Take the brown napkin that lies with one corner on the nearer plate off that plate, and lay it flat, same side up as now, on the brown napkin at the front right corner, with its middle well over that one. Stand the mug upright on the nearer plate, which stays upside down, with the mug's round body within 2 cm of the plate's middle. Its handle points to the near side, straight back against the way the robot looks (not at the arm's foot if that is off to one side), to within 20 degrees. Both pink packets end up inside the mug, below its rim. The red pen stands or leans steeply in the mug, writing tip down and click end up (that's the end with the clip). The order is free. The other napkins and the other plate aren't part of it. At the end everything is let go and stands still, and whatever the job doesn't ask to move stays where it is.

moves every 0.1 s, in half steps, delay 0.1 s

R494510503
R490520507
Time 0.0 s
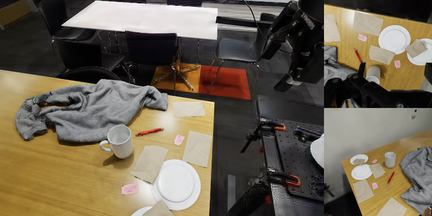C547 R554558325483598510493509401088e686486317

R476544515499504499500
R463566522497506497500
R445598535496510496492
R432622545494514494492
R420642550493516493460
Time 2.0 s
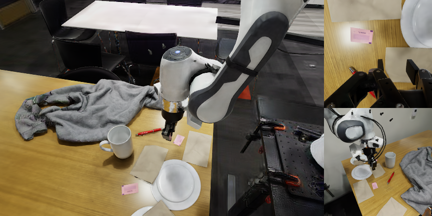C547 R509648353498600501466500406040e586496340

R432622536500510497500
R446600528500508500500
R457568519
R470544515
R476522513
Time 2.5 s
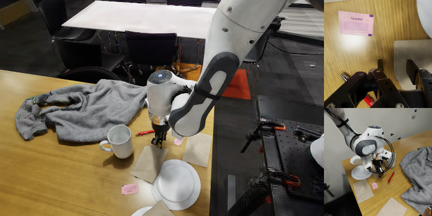C547 R500671358501600499462500408040e572516345

R482508510
R484502510
R487500510
R489500508
R490500507
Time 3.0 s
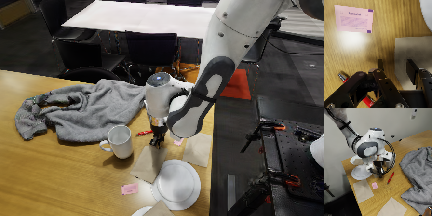C547 R499672358500600499461499408040e571519345

R493502507
R494502506
R499502504
hold
hold
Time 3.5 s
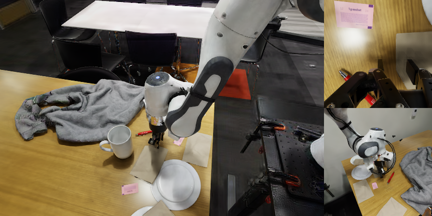C547 R497672360499600500460500408040e571519345

hold
R499504496
R496508493501498499500
R494510491
R493514490
R494518491501496499500
R494516494
R496518496
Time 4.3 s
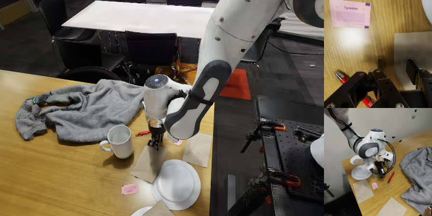C547 R497674359500600500461500408040e570521345

R497518497
R499516499
R500500500500500500500
hold
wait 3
R501500499500500500460
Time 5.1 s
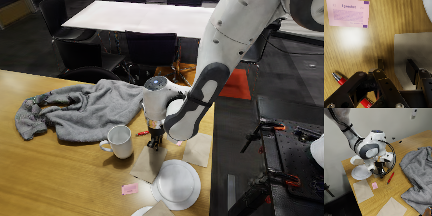C547 R496676358500600500461500408040e569522345

R501498499500500500460
R501498499500500500463
R506500500500500500472
R507502499499500499481
R506502497499500499490
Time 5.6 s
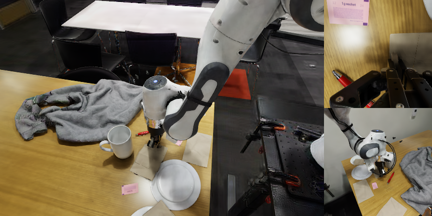C547 R496675359499600500461500408009e569522345

R507502496499500499492
R507502496499500499492
R506500497499500499492
R506500497
R506500497
R506500497
R506500497
R506500497
R506500497
R506500497
R506500497
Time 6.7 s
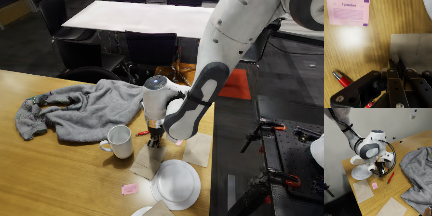C547 R496675359499600499460499408009e570522345

R506492497
R506484497
R506462497
R506440497
R501406499
R499374501
R499342501
R501320501
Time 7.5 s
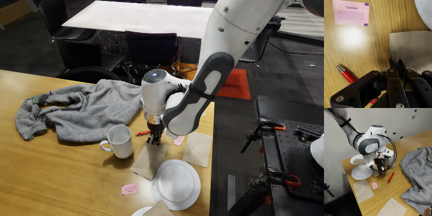C547 R496667358500600499460499408009e573516345

R507314504501502501492
R513316507501506501492
R521336516500516500492
R527356527499524501492
R534386546499538501492
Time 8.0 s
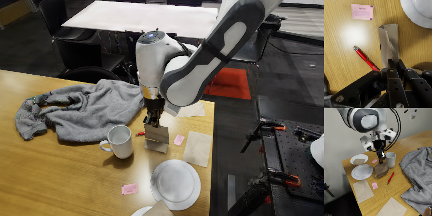C547 R495641360501600500458500409009e583500342

R538408561500548503492
R542436580501564501492
R544454591501574501492
R544468599501580501492
R543476604500582503492
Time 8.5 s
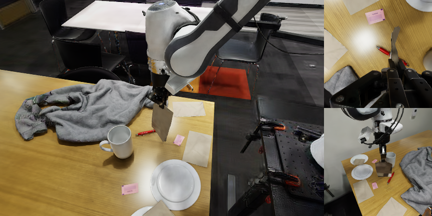C547 R503627374501600500429501430009e592492342

R539480608500578503492
R532482609500574503492
R522486610500568503492
R513492613500562503492
R503500609500552503492
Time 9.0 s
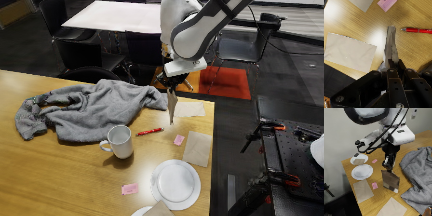C547 R513627394501600500404501470009e594492346

R499510605501542501492
R502522591501532501492
R506528578501526501492
R519532560500518503492
R529532547501512504492
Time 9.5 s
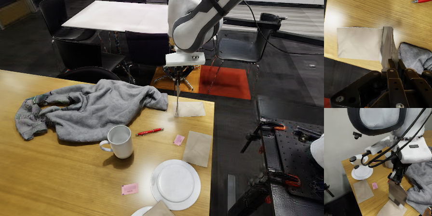C547 R519631410502600499400502494009e593495352

R541534536503508506492
R551538526506502506492
R561544519506500506492
R566548516504498507492
R568556515504498507492
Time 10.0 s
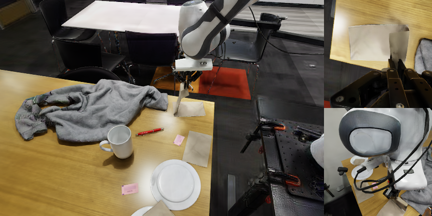C547 R530640414503600498400503499009e593497355

R568562518504496507492
R564570516504496507492
R556574515504496507492
R548576515504496507492
R542574517504496507492
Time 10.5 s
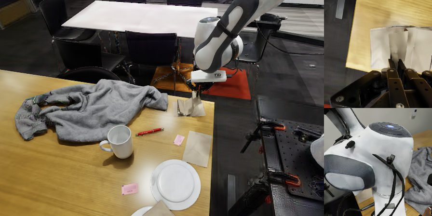C547 R546654414503600497400503499009e593500360

R532570519506496506492
R528566520507496507492
R518556521507496507492
R514548520507496507492
R507536521506498506492
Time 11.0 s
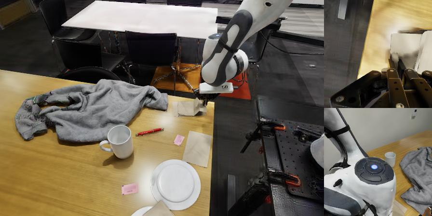C547 R555667413503600497400503499009e591506367

R501528521506498506492
R494516523506496506492
R487510524507496507492
R484502524507496507492
R483498525506496506492
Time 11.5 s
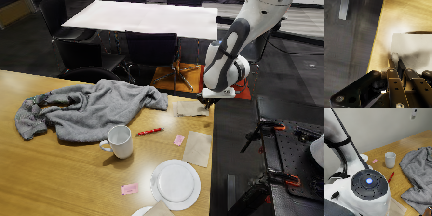C547 R559674413503600497400503499009e590511370

R483496525506498506492
R483494525506498506492
R483494525506498506492
R483494525506496506492
R484496521504496504492
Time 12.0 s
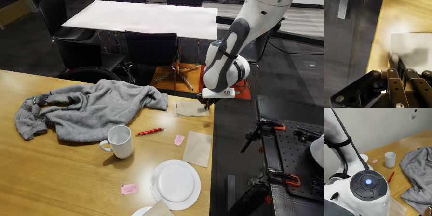C547 R558674414502600498400502499009e590511371

R489498514
R494500508
R497502503
hold
hold
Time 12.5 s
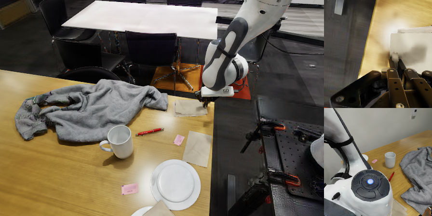C547 R557673416500600500400500497009e590511371

hold
hold
hold
hold
R500498500500502500520
R500498500500502500520
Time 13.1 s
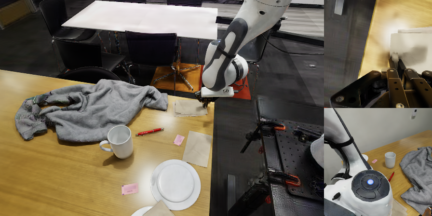C547 R557673416500600500400500497009e590511371

R500498500500500500519
R500498500500500500511
R500490500
R500482500
R494460494
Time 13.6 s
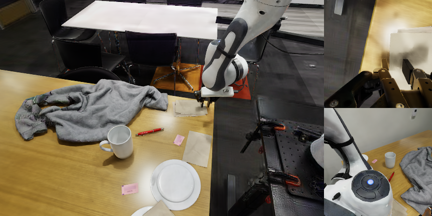C547 R557673416500600500400500498028e590511371

R489440489500502500500
R471418470500506500500
R457402447499510499500
R433400417497516497500
R416404397497518494500
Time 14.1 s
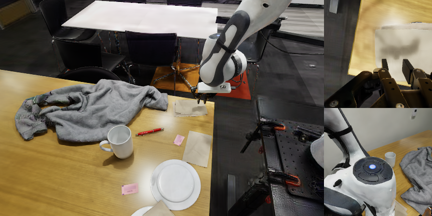C547 R549665415498600501400498499028e591507366

R401414382497522494516
R395424376497524494516
R392430379497526494513
R388434386497528494500
R385436394497528494500
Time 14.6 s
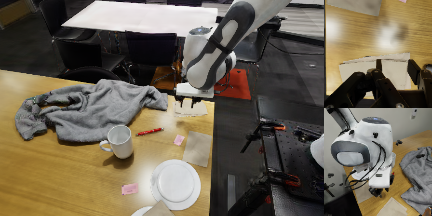C547 R527652394497600501401497510044e586499348

R383438399499528493500
R382438400499528493500
R381440401499528493500
R381442404500526492500
R379446406503526492500
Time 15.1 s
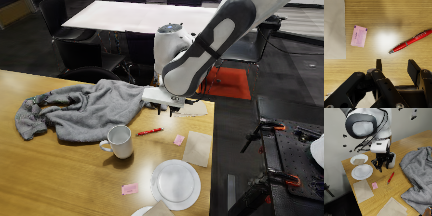C547 R502641372497600499403497524044e583499335

R381456413503526492500
R380466418506526492500
R395484433507522490500
R409500447507520490500
R434518470507516490500
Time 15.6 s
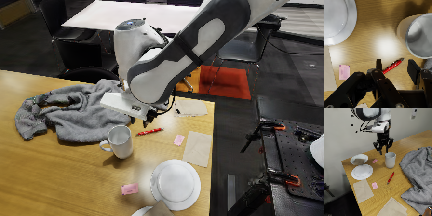C547 R479632353496600497407498537044e578503327

R453530487507512490500
R476532501507510490500
R489528508506508492500
R497518508507506493500
R503506509506504494500
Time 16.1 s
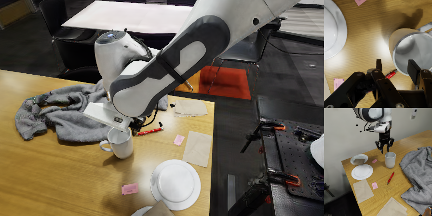C547 R471636348498600498409499541044e573510325

R503500509506504494500
R503496509506504494500
R503496509506504494500
R506498509506504494500
R506498509506504494500
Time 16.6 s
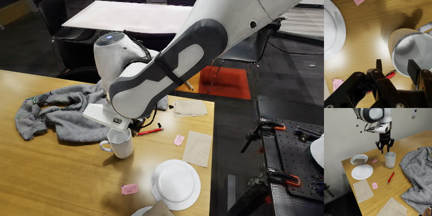C547 R471637349498600498409499541044e572511324

R504500504504502496500
hold
hold
hold
R500506500
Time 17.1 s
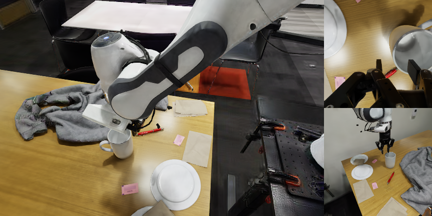C547 R471637349500600500409500543044e572512324

R499512499
R494528494
R492544491
R490560490
R487570490
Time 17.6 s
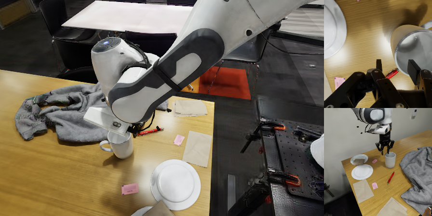C547 R472640349502600501409501542044e570514323

R486570491
R482566493497502506500
R482550493497502506500
R480536494496502507500
R480520494494502508500
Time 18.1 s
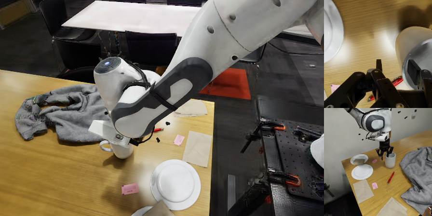C547 R472652349504600502409503542044e567521323

R482508493494502508500
R485502493494502508460
R485500493494502508460
R487500493494502508460
R487502493494502508468
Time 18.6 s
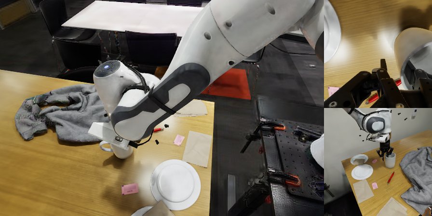C547 R471653349503600503409502542027e566523323

R492502494494502506478
R497502494494502503487
R501502496496500501493
R504504496496500501493
R504504496497498500493
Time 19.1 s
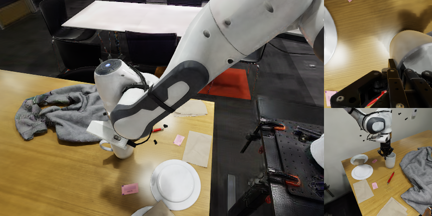C547 R470653348501600501410500543008e566523324

R506504494
R506504494
R506496494
R506488494
R510472493497492500493
R517456492497488500493
R534444486497474500493
R554432483499460499493
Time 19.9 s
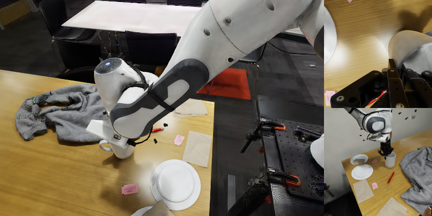C547 R469652348500600501409500541007e567522324

R577434481500440500493
R592438480500426500493
R608448478501414501493
R618456477503408500493
R618460477503404500493
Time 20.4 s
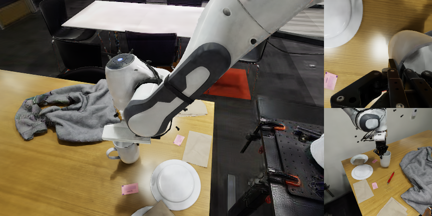C547 R479648344500600499400500505007e572512325

R616462476503400500493
R609462474501400501493
R606462474501400501493
R601462474501400501493
R598462474501400501493
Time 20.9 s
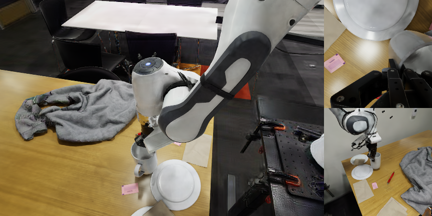C547 R496648338501600499415500448007e579502328

R594462473503400503493
R589464471503400503493
R578468474503400503493
R567470477503400503493
R545474483503400503493
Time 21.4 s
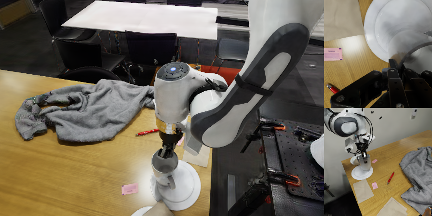C547 R509647331501600498459499409007e585495331

R530478490503400503493
R509484497503400503493
R496490501504402504493
R490496504504410504493
R484504504503420503493
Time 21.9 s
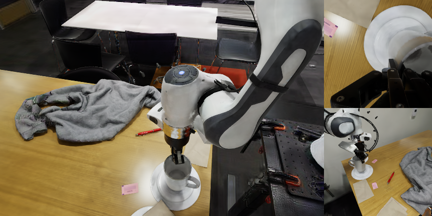C547 R512647328501600498518498402007e587494334

R483512503503438503493
R482516504503450503493
R484516504504466501493
R487514504504478501493
R489508506504486501493
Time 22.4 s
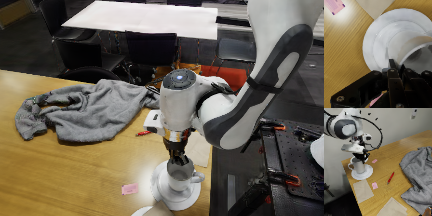C547 R511650327501600499547498412007e585496336

R490504507503488503493
R493500507503490503493
R494500508504492501493
R496500507504492501493
R496500507504492501493
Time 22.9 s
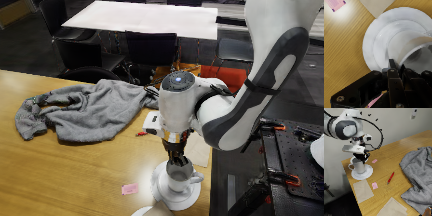C547 R511650327500600499549498413007e584497337

R496502507503494500493
R497502506
R499502507
R500502506
R500502506
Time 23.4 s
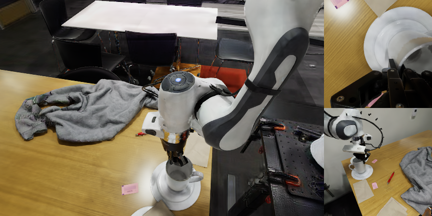C547 R510650327500600499552500414007e584497337

R501502504
R503502503
R503502503
R504502501
R504502501
R504502501
R504502501
R504502501
R503502500
R503502500501500499529
R503500500500500500529
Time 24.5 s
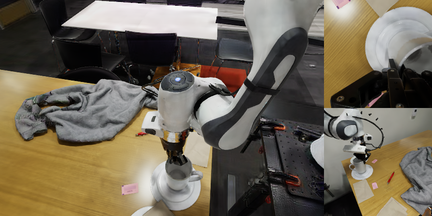C547 R510650328500600500552500414008e584498337

R503500500500500500528
R500496494500500500519
R496484493499500501510
R496474493
R497452494
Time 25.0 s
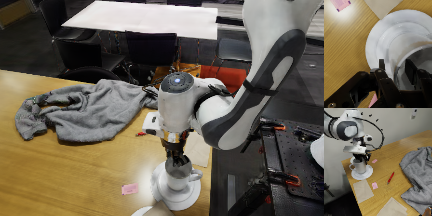C547 R510651329501600500552500414036e584498337

R500430494
R496410493499508501500
R493400490499518501500
R485418487497534500500
R478438483497548500500
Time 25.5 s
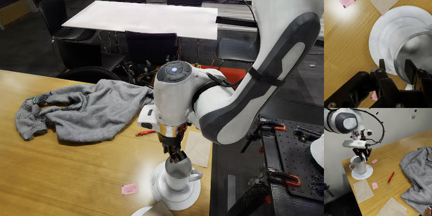C547 R507642329500600501550501413036e587494335

R465476476497566500500
R454508470497578500500
R444532468497586500500
R434548467497590500500
R430558468496594499500
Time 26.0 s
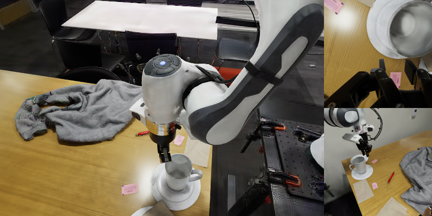C547 R500639326499600502512502401036e587494331

R425560470496594499500
R422560470497594500500
R421558471497594500500
R421556471497594500500
R421556471497594500500
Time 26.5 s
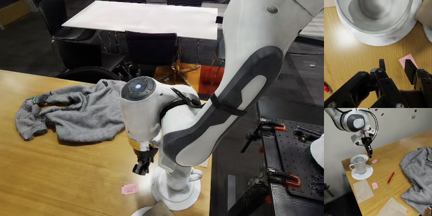C547 R488649321500600502458501409036e576506325

R421556471497596500500
R421558471497596500500
R422560472497592500500
R424562474497590500500
R431566478496580501500
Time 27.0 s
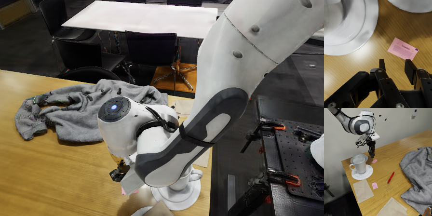C547 R477657317500600502420501441036e569517318

R439570481496570501500
R452568485496554501500
R462564490497542500500
R473550493496530499500
R482536496496520499500
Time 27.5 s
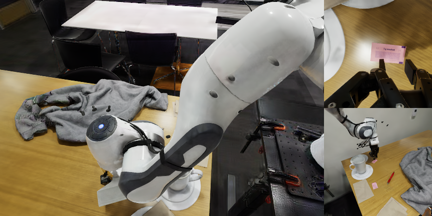C547 R468669314500600502403501475036e564533314

R486520497494516500500
R489510497494514500500
R493504496494512500500
R494502497494512500500
R497502497494512500500
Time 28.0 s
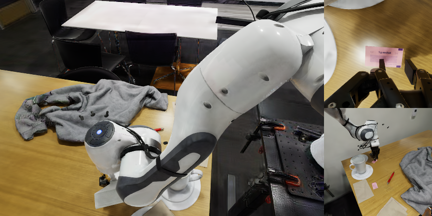C547 R467672314500600502403501478036e562537313

R499502499494512500500
R499502499496508499500
R500502500497506500500
R496504496497506500500
R493508493497508500500
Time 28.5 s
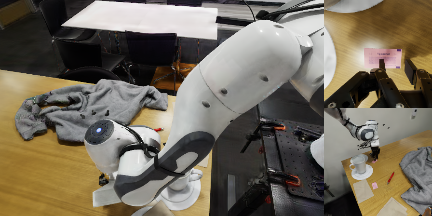C547 R466673313500600500402500482036e562538313

R492508491499506499500
R490512493500506500500
R489514491500506500500
R492514491
R493516493
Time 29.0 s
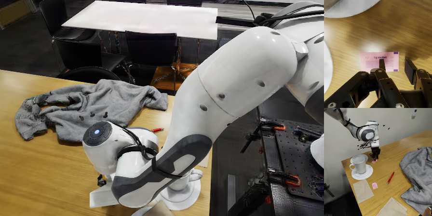C547 R465674312501600500401501487036e562540313

R497518494
R500500500
hold
hold
hold
R500498500500500500464
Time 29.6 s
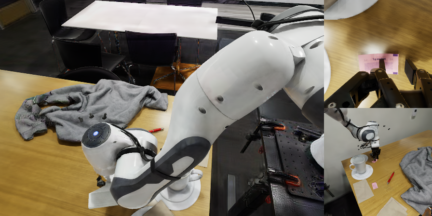C547 R465675312501600499401501488036e562542313

R500494500500500500464
R500494500500500500467
R501496499500500500477
R507500499500500500485
R508502500501500499491
